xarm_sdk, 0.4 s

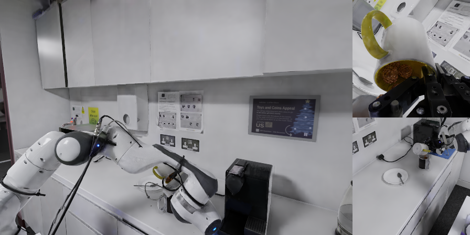R 579 -293 191, 53 83 16, 60 -50 63, 8. Camera -84 -778 559, 80 59 -12, 59 -81 0
arm.set_servo_cartesian([578.9, -292.8, 190.5, 75.2, -49.7, 159.1])
arm.set_gripper_position(77)

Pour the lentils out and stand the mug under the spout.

arm.set_servo_cartesian([579.9, -301.3, 184.6, 66.7, -51.8, 165.7])
arm.set_gripper_position(0)
